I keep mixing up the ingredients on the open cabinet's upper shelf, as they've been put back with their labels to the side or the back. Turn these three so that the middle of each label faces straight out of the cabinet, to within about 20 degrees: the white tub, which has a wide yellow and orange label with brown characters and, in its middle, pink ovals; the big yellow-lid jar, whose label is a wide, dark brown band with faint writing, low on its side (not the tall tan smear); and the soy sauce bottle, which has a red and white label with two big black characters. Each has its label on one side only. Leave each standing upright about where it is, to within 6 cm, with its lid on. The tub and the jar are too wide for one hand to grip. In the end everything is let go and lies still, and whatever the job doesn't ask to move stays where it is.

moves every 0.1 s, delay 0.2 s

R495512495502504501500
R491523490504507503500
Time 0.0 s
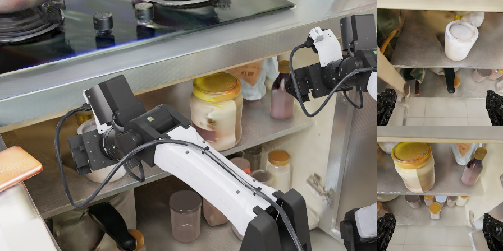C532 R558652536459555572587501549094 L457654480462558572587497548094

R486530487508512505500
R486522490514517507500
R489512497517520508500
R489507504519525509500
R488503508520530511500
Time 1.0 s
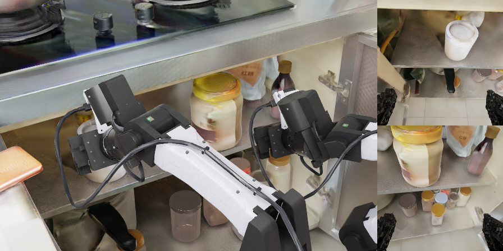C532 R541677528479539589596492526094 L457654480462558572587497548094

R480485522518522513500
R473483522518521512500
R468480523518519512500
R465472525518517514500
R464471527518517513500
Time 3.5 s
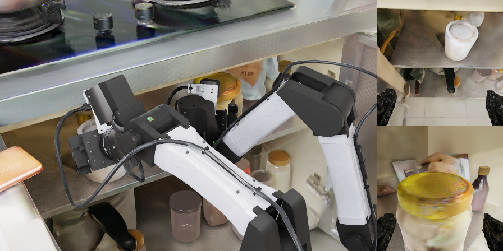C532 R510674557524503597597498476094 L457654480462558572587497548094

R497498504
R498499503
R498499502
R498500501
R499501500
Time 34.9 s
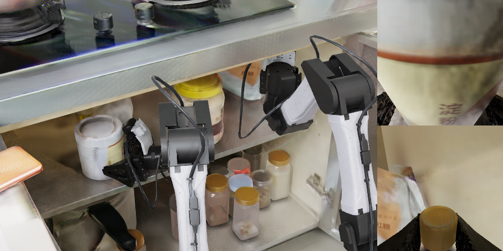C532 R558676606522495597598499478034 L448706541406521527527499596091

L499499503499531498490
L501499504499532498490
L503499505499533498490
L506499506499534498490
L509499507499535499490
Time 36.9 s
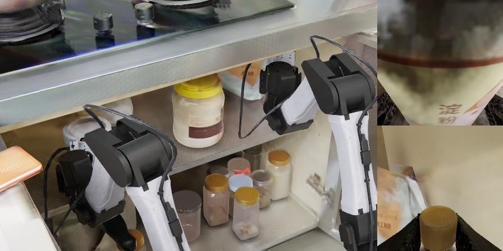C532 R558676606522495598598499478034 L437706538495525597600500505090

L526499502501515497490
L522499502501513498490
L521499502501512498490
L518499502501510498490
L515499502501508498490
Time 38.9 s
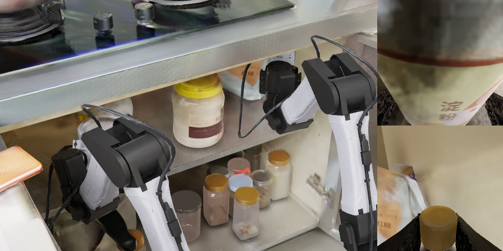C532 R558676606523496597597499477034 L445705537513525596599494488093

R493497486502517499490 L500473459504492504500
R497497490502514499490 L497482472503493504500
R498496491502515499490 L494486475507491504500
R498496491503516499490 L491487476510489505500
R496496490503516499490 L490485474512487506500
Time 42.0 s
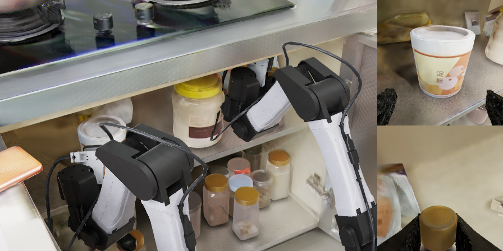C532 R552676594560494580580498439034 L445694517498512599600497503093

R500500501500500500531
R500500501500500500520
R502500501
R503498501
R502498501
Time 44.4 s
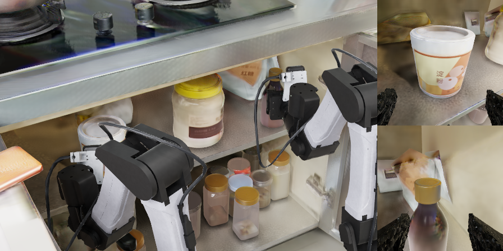C532 R556681584486500599599498514064 L445694517498512599600497502093

R495483488505465503500
R490483488505473503500
R487482489506481502500
R483482496506488502500
R485483502506493501500
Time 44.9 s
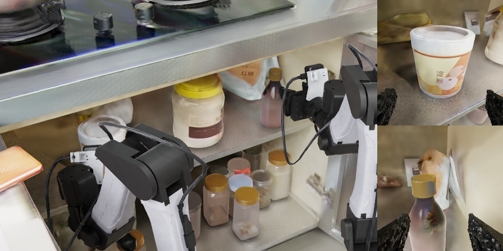C532 R559681583457501590590503543064 L445694517498512599600497502093

R489483507506496501500
R489487507505497501500
R490489506505497501500
R490490506504498501500
R491489506504498501500
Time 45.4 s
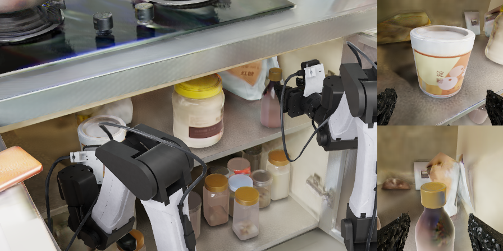C532 R556679586453499588588502547064 L445694517498512599600497502093

R492488504504498501500
R494490502504499501500
R495492500503499501500
R496492500503499501500
R496491500503499501500
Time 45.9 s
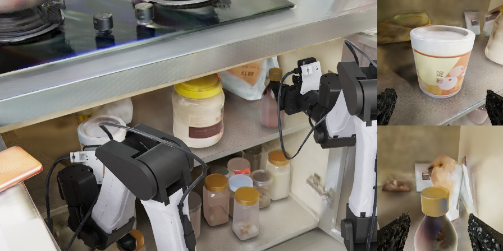C532 R554679588452498588588502548064 L445694517498512599600497502093

R497491500503499501500
R497491499503500501500
R498493499
R499493499
R500494499
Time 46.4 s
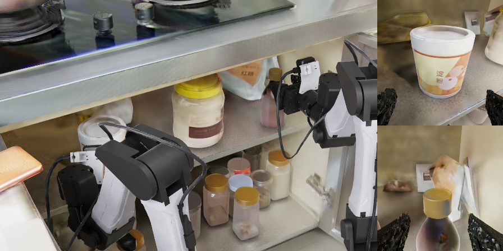C532 R553678588451498587587502549064 L445694517498512599600497502093

R501494500
R501495500
R501497500
R501498500
hold
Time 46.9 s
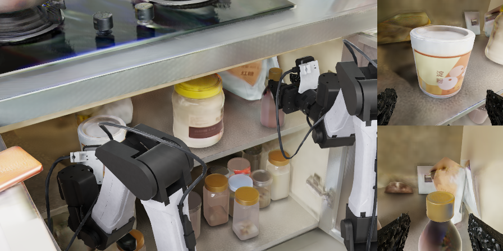C532 R553677588451496587587501549064 L445694517498512599600497502093

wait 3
R499499506
R496499510
R495500514
R496507511
R497512510496500500500
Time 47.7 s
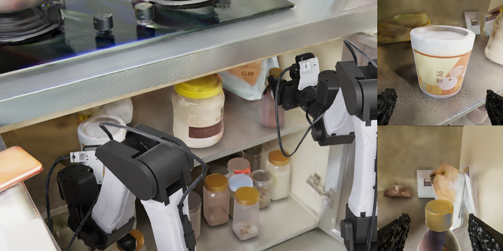C532 R552674589451493587587500549064 L445694517498512599600497502093

R497512509496500499500
R495511510496500499500
R495512510496500499500
R496514508495500499500
R498516508495500499485
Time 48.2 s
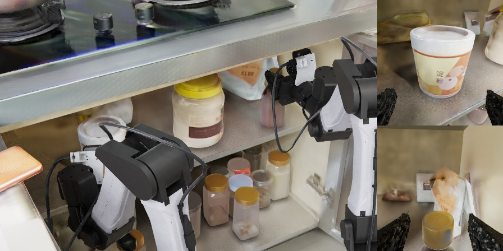C532 R550672593451491587587499549064 L445694517498512599600497502093

R498516507495501499485
R498516506495500499469
R498515504495500499476
R499513504495500499488
R500513503495500499493
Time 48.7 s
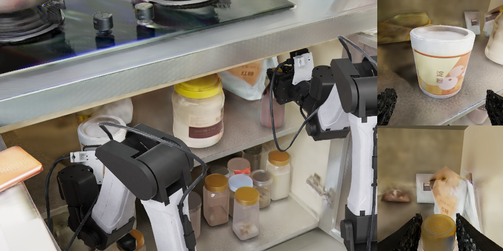C532 R550673594451491587587500549033 L445694517498512599600497502093

R499513503495500499493
R499513503495500499493
R499513503495500499490
R500513503495500499490
R500513502496500499490
R500512501496500499490
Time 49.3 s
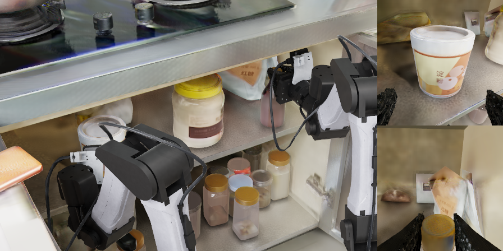C532 R549673594451491587587500549033 L445694517498512599600497502093

R500512500496500499490
R500512500496500499490
R500512500496500499490
R500512500496500499490
R500511500496500499490
R500510500497500500490
R500509500497500500490
R500507500497500500490
R500503500497500499504
R500502500497506499500
R501501500497511500490
R502501500497518500490
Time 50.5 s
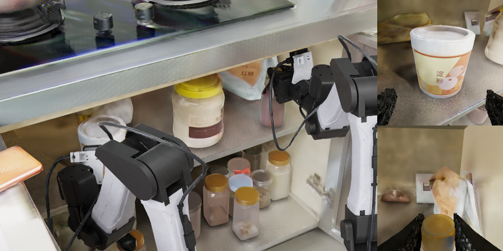C532 R549673595452491587587500549033 L445694517498512599600497502094

R504501499497522500490
R506501498497525500490
R509501497497527499490
R512504497497528499490
R514506497497529500504
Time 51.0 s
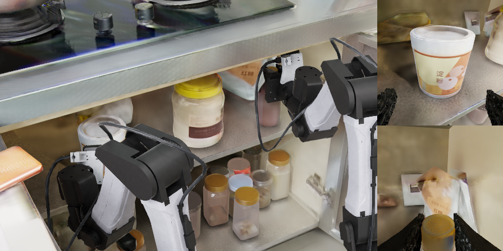C532 R547673596470492595595500530033 L445694517498512599600497502094

R515506498497530500500
R516506499497531500490
R517505501498531500490
R518506500498531499504
R518505499497532499500
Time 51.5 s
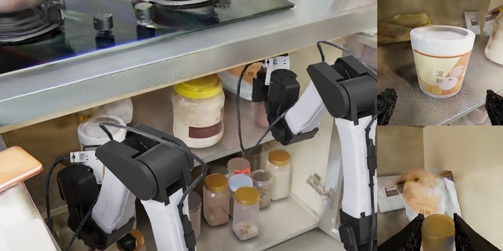C532 R546673595503492600600501497033 L445694517498512599600497502094

R518506498497532499490
R518506497497532500490
R518506496497532500504
R518507495497532499500
R517508494497532499490
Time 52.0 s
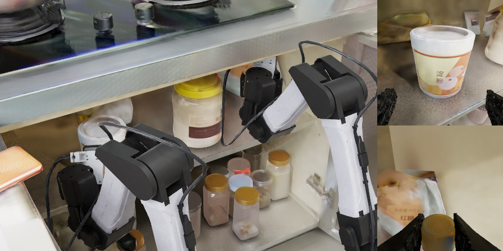C532 R547673596535492593594501465033 L445694517498512599600497502094

R516509493497524499490
R516510491498517499490
R515510491498511500504
R514510493497509499500
R512510494497507499490
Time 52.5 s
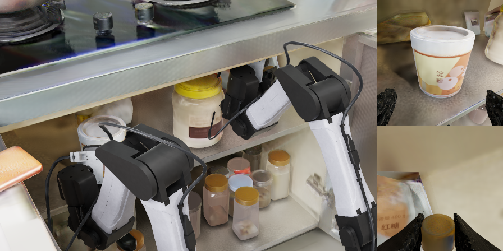C532 R548673596554491584584502446033 L445694517498512599600497502094

R511510495497507499490
R511510495497507499490
R511510495497507499490
R511510495497507499490
R511510495497507499490
R511510495497506499532
R510510495497506499532
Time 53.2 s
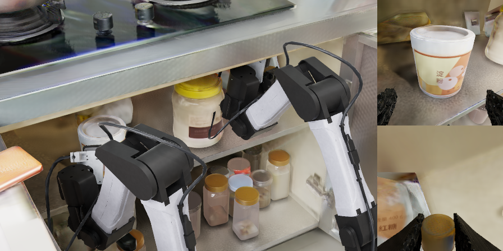C532 R549673596555491583584502445033 L445694517498512599600497502094

R510509495497506499520
R506495497502502501500
R503483499506500503500
R502482500506499504500
R501482499506499504500
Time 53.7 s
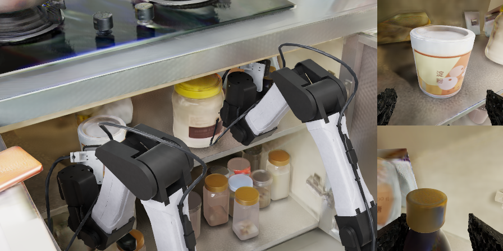C532 R551681594560496580580492440064 L445694517498512599600497502094

R500482499506499504500
R494483492506498504500
R489484484506497504500
R486488474504489503500
R481493467502481501500
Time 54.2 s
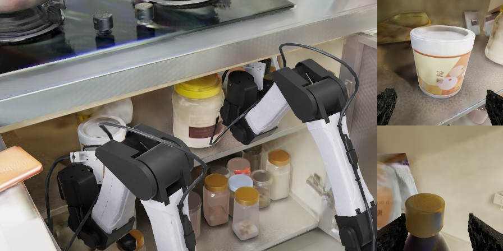C532 R551679594560495580580495440064 L445694517498512599600497502094

R487494473502475502500
R490491484503471504500
R493493495504469504500
R494496499502467504500
R497499502501467503500
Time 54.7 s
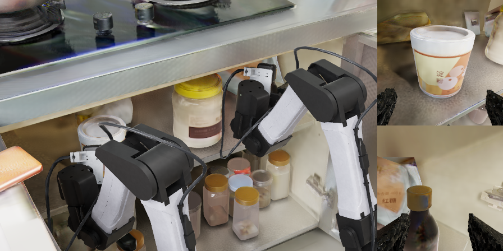C532 R549676581539495592592495461064 L445694517498512599600497502094

R496499502501466503500
R493499501501464503500
R491501501500464503500
R491500500500463503500
R489498499500463503500
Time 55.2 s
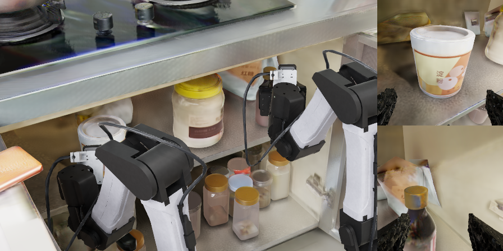C532 R555676581510495599599496490064 L445694517498512599600497502094

R489499497500462503500
R489499496499462503500
R489499495499462503500
R489499495499461503500
R485498495500470502500
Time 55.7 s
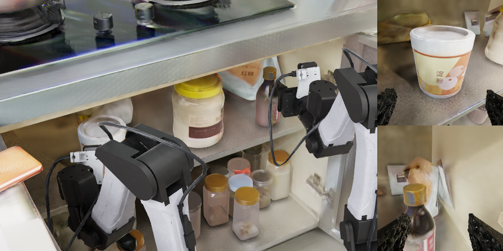C532 R560677583472496596596498528064 L445694517498512599600497502094

R482497496500478502500
R479499501500486502500
R481499507500490502500
R484499512500493502500
R484499511500494502500
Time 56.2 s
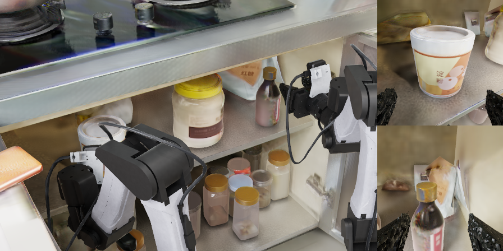C532 R559676582453496588588499547064 L445694517498512599600497502094

R485500510499495502500
R486501510499496502500
R487503511498496502500
R488505511498497502500
R490505509497497502500
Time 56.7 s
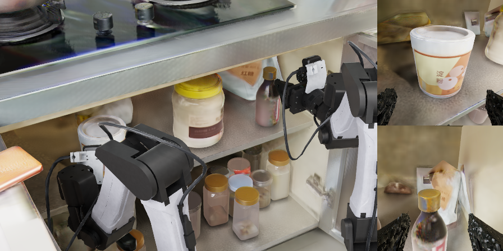C532 R556675585451494587587498549064 L445694517498512599600497502094

R492506506497497502500
R493505505497497502500
R493506505497498502500
R493506505497498502500
R494505504497498502500
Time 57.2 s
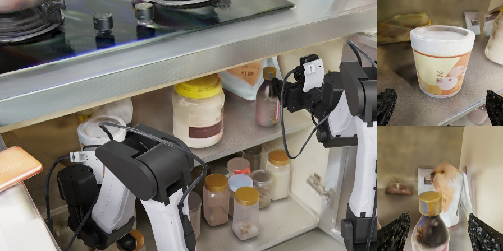C532 R555675587450494586586498550064 L445694517498512599600497502094

R496504502498498502500
R498503501
R499502501
hold
hold
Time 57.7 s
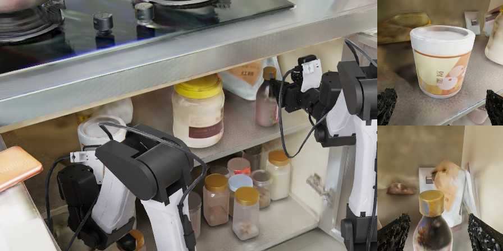C532 R553676588449495586586502551064 L445694517498512599600497502094

hold
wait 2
R493500503500497499500
R487500506500494499500
R485501511500495499500
R487504511499497499500
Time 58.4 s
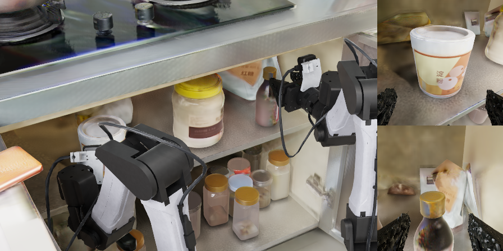C532 R552675589447494584585501553064 L445694517498512599600497502094

R490505510
R494504507
R496503507
R497504508
R497504509
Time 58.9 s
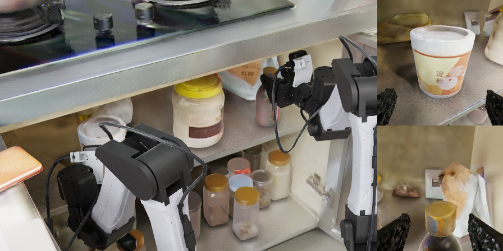C532 R547675592443494582582501557064 L445694517498512599600497502094

R497505509
R498504508499502499485
R499503507499502499485
R501503505499502499469
R503503504499503500476
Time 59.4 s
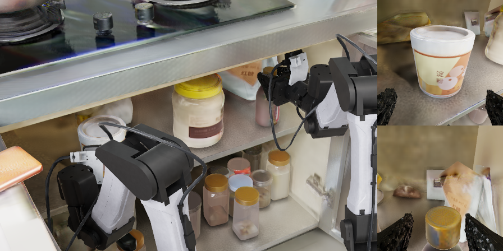C532 R545676595442494581581501558050 L445694517498512599600497502094

R503504503499502499488
R503505503499502499493
R503505503499503499493
R503505502499502499493
R503505502
R503505502
R503505502
R502504502
R502504501
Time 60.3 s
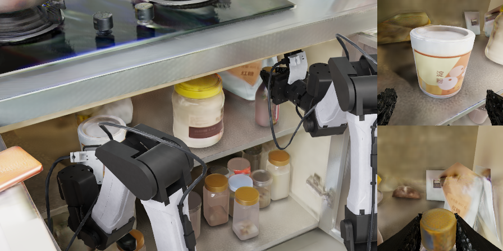C532 R545675595442494582582501558034 L445694517498512599600497502094

R502504501
R501504500
R501504500
R501504500
R501504500
R501504500
R501504500
R501504500
R500504500
R500504500
R500504500
R500504500
R500504500
R500503500
R500503500
R500503500
R500503500
